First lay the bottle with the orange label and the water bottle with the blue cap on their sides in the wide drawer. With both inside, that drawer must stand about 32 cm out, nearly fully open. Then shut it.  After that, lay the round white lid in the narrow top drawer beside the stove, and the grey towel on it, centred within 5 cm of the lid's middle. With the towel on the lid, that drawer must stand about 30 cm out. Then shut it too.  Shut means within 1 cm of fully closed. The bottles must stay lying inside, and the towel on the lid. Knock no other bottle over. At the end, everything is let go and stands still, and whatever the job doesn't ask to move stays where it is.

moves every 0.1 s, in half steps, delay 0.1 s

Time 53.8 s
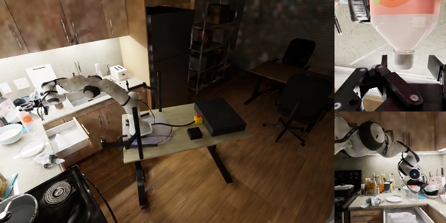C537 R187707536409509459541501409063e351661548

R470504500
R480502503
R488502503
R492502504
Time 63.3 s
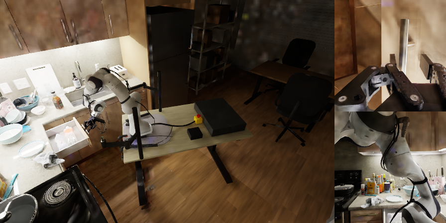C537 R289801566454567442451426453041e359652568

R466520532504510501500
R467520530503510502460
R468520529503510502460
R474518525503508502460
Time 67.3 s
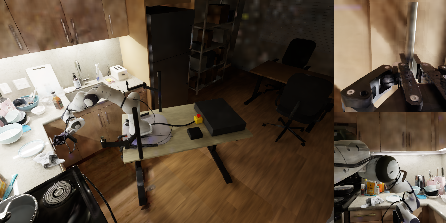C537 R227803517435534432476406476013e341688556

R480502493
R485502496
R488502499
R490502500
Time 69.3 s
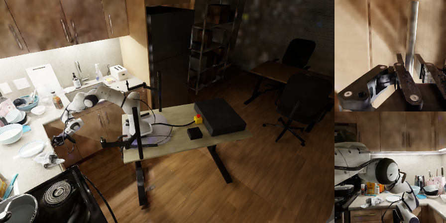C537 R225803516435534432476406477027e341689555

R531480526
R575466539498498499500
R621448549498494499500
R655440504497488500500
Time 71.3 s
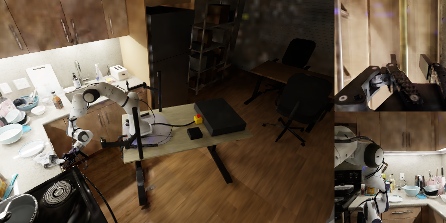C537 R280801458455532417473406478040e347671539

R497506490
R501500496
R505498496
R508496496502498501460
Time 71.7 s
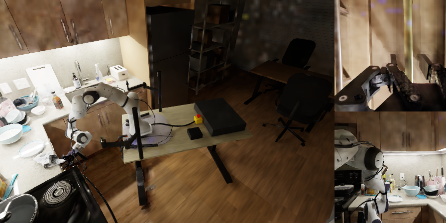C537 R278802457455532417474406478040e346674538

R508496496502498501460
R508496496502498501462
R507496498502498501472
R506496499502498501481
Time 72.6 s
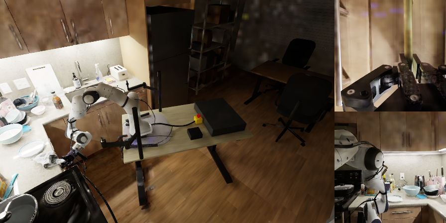C537 R278802456455532417474406478013e346674538

R506496499
R506496499
R506496499
R506496499
R506496499
R506496499
R506496499
R519496512
R532496524
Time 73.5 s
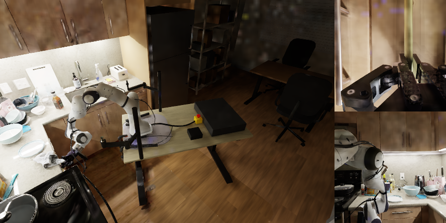C537 R279802457455533417474406477013e347673538

R565496554505500494490
R592498580510500487490
R618498602516500479490
R633500616522500474490
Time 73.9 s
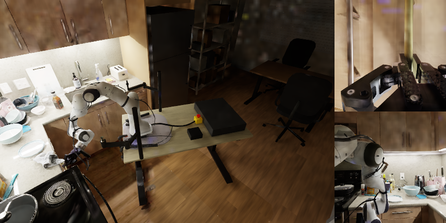C537 R286803463456537418471408473013e348668540

R640500623526500469490
R643500626528500466490
R643500626527500465490
R642500625524500465490
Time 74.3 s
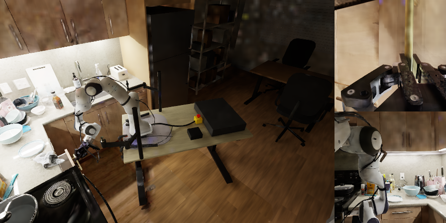C537 R304803479462553424461416462013e355656543

R638498622517500470490
R637498621511500478490
R632496617504502485490
R627496614499502492490
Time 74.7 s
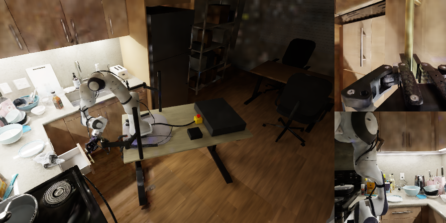C537 R323803496469565430451426453013e362647546

R602496590
R578496569
R544496538
R518496513
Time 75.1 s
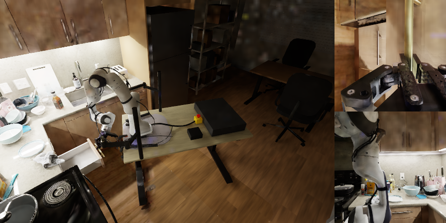C537 R339803510470566431449428453013e365643551

R485496486
R467496467
R467496467
R466496469
R467496470
R467496470
R467496470
R467496470
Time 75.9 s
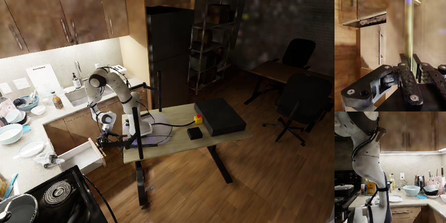C537 R340803512470566432449428453013e365643552

R469496471
R475496476
R482496484
R493496492
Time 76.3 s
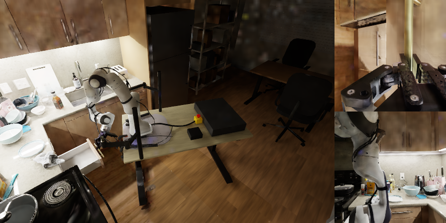C537 R337803508471566431449428453013e364643551

R500496500
R503496502
R505496504
R505496504
R505496504
R505496504
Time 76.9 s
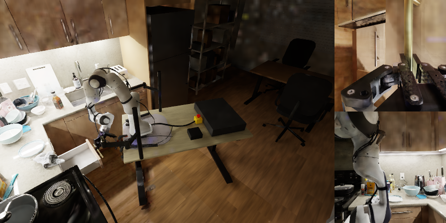C537 R336803507470565430449427454013e364644551

R505496504
R505496504
R505496504
R505496504
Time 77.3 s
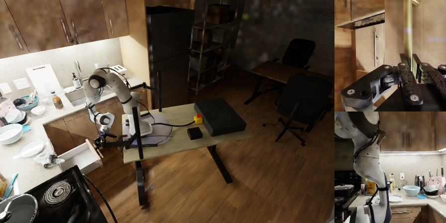C537 R336803507470564430449427455013e364644551

R505496504
R503498502
R500498500
R502498501500500500520
R502498501500500500520
R502498501500500500520
R500504510504500498513
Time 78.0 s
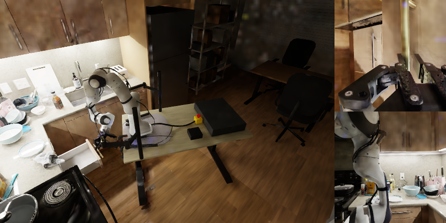C537 R336802506469562428449425457025e364644551

R503496532507500498500
R505482549508500496500
R489440567512504494500
R471400578516508492500
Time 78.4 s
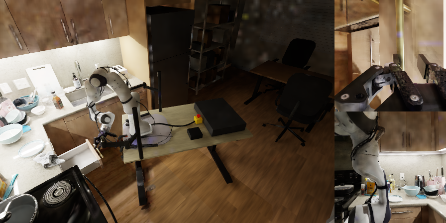C537 R337799508470562427450425457033e368640552

R427378553520512490500
R396366522523516490500
R374372488524518488500
R364382465525516486500
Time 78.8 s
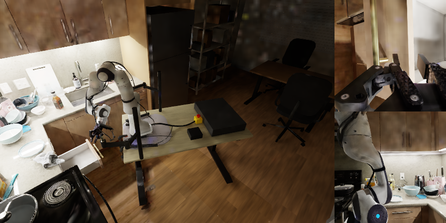C537 R327782514470568433443431455033e384629551

R353400456526518485500
R343416456526520485500
R329436461528524483500
R331456465526526482500
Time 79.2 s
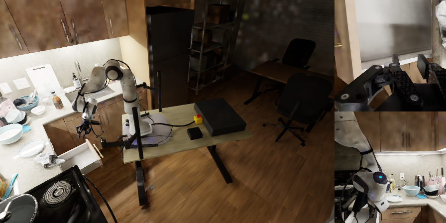C537 R308764508471578444436441451033e397624546

R362482476521522486500
R364502477519524484500
R388520486517520488500
R371518485518522486500
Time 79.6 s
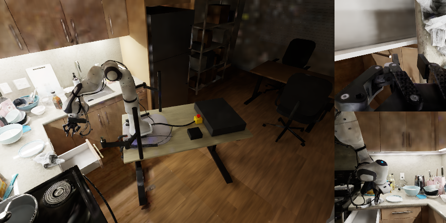C537 R291755503473585456427452452033e394625545

R385520486516518489500
R359520481520522487500
R384524485514518488500
R356526479519522484500
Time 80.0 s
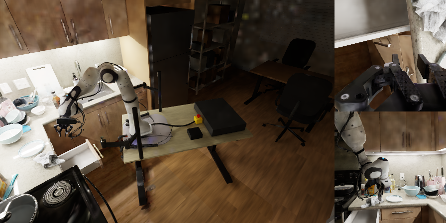C537 R277753502475591466420461454033e386629542

R331534478526526479505
R302540476531530476505
R294548474532530477505
R299556474533528480500
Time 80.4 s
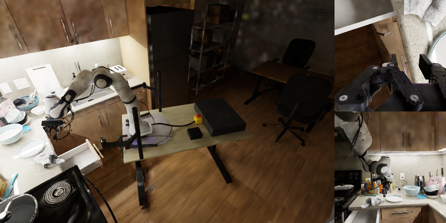C537 R260751500482596480411475462039e375637537

R342558476525518486500
R365548473520512493500
R391538472516506495500
R421534478512504497500
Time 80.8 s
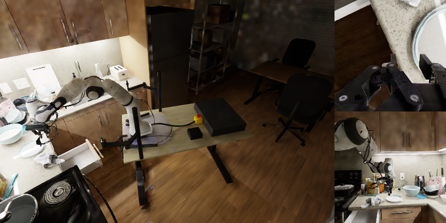C537 R241755499490599492405488471039e360653530

R443534482508500499500
R462536484507498500500
R472534487504496501500
R478532489504496501500
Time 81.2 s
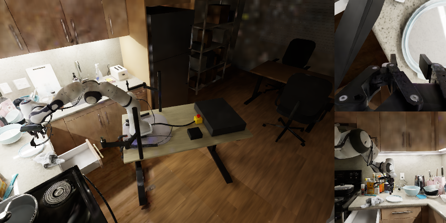C537 R236755498490599495404489473039e356661528

R481532488
R484530488
R484524488
R487512490
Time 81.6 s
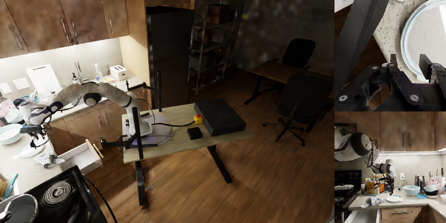C537 R234758497491600497405490472039e354664527

R492502494
R496494499
R502492501
R503494502
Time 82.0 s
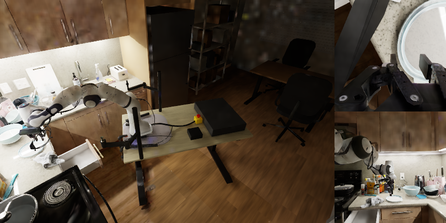C537 R233759496490599498405490471039e353667526

R504498501
R507498500
R506498499
R506498499
R506498499
R506498499
R506498499
R506512499
R504526498
R502552497
R495574494
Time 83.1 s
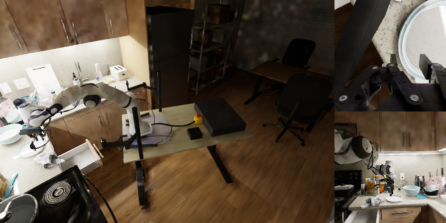C537 R233760497491600498405491471039e353667526

R489586492498498506500
R483590490498498506500
R483580490498500506500
R481566488498500506500
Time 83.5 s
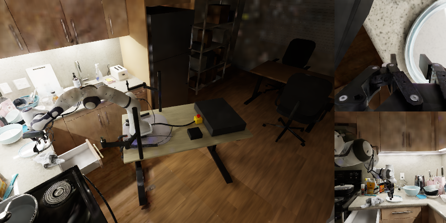C537 R234771497491600498405491471039e352670525

R481546488497500508500
R481532488495500506500
R482520487496500505500
R484514488496498505500
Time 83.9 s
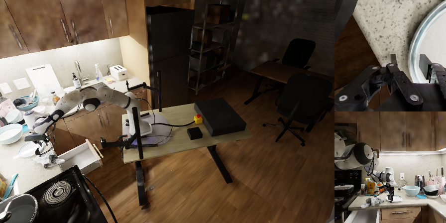C537 R234777497491600498405491471039e351673525

R484510488496498505500
R483510490496498505500
R483510490496498505460
R483512490496498505460
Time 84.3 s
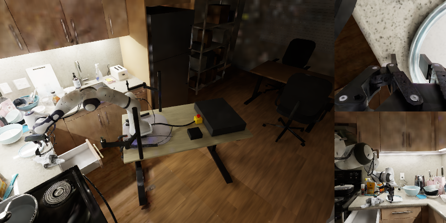C537 R234777497491600498405490471038e350674525

R484512491498500503463
R488510493498500503472
R491506496499500502482
R495504496500500500487
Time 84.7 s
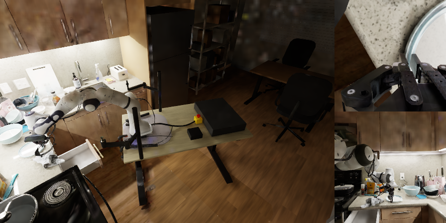C537 R232778496489599496405488471013e350675525

R498504499500500500487
R502504501500500500487
R504504501
R504504501
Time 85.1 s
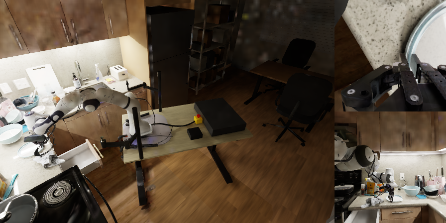C537 R231778495488599496405488471013e350675525

R504504501
R504504501
R504504501
R504504501
R504504501
R504504501
R504504501
R508480506
R512456511
R530416520
R548376526
R579362525
R610362520
R653394510
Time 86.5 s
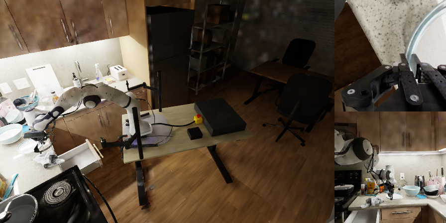C537 R235768497488599495405487471013e354666526

R683426503
R704452502507498500490
R713466503507500500490
R715468504506502502490
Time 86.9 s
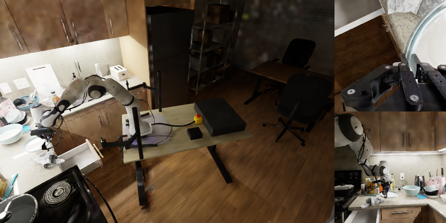C537 R256761493490599494406488469013e368647527

R712466505505502504490
R708462507
R704460506
R700460504
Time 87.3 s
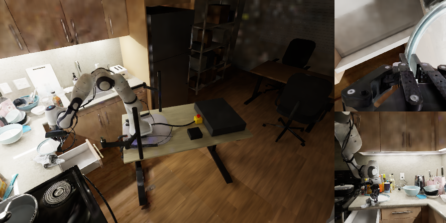C537 R285762490490599496406489468013e384633530

R696462503
R685476497
R675488494
R644516491
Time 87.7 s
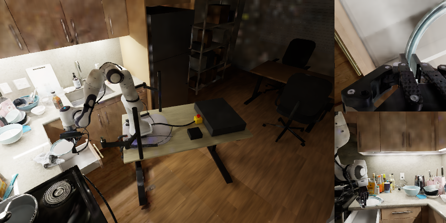C537 R313761488490599497406490468013e398625537

R616538490
R570562490
R535578487
R498586479
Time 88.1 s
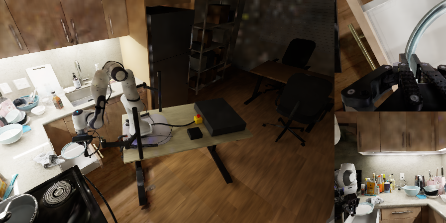C537 R331769486490599496406489468013e402624538

R475592471
R458592463
R448590456
R443588449
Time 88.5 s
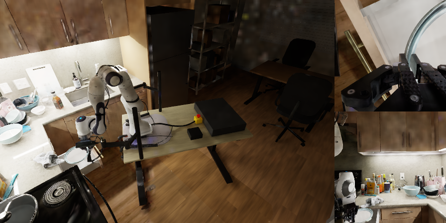C537 R331783484489599496406488468013e393629528

R440586447
R445584451
R450582457
R460574467
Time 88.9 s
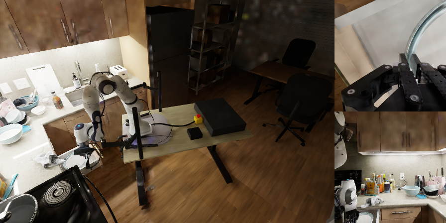C537 R326796480489599497406489467012e383639518

R468564473
R474546478
R477528480
R479510482
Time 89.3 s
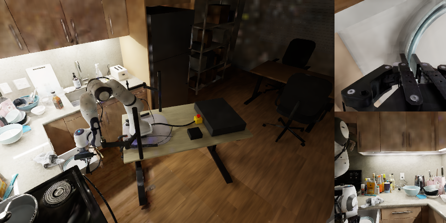C537 R324807478489599498406489467012e377647512

R480498483
R482490484
R482488484
R484488485497504500517
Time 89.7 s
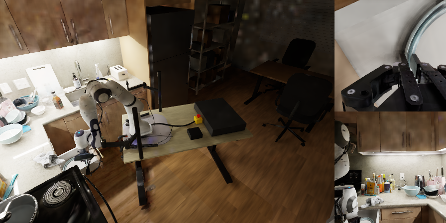C537 R323809478489599497406489467012e375649511

R484488485497504500517
R487490490497504500517
R494492495500502500510
R500496500
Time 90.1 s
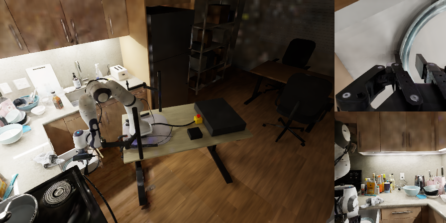C537 R321808476488599496406487469029e375649511

R504498501
R504498501
R503498502
R502496501
